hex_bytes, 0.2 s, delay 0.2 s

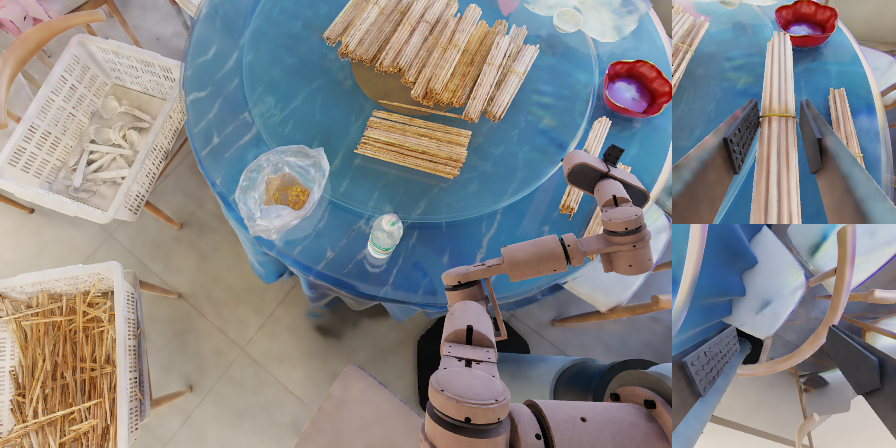R 966 846 297, 2 100 3, 100 -2 -8, 82. L 574 851 403, 36 67 65, 87 1 -50, 36. Camera 982, -2 96 28, 100 2 0

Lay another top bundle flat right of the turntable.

8008008008008008000166908A989E81282D816FFF
